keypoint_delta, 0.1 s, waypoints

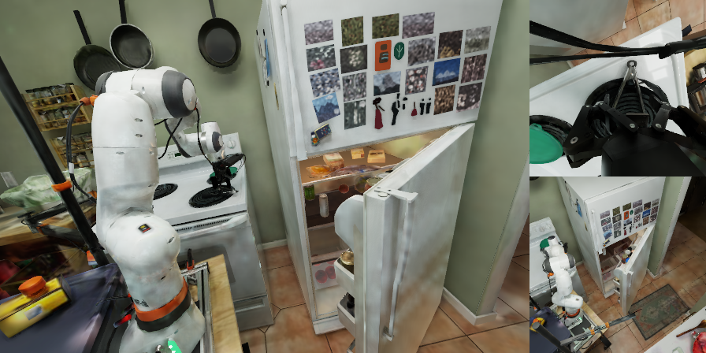R -278 412 944, -1 100 -1, -32 -1 -95, 88. Camera 439, -6 36 93, 99 16 0

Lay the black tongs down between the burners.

R498502497503499498504501507
